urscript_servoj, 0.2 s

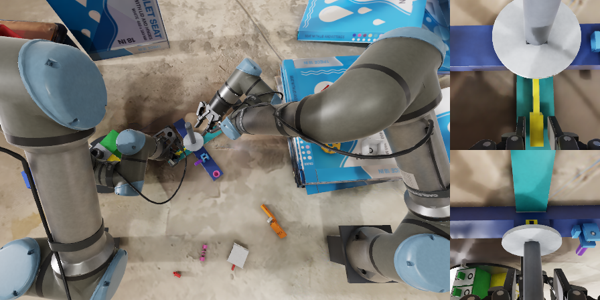R joints -44 -144 -92 -23 135 105, 449 91 119, -41 58 -71, -81 -58 0, 40. L joints -98 -135 -143 20 79 45, 370 202 42, 18 -25 -95, -81 -58 0, 25. Camera 75 7 945, 33 -1 -94, -1 -100 1
servoj([-0.7759, -2.5179, -1.6005, -0.3996, 2.3625, 1.8292]) # right
rq_move(137) # right
servoj([-1.7147, -2.3526, -2.4973, 0.3535, 1.3722, 0.7781]) # left
rq_move(182) # left

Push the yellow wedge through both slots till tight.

rq_move(139) # right
servoj([-1.6814, -2.3426, -2.5392, 0.3923, 1.3549, 0.8090]) # left
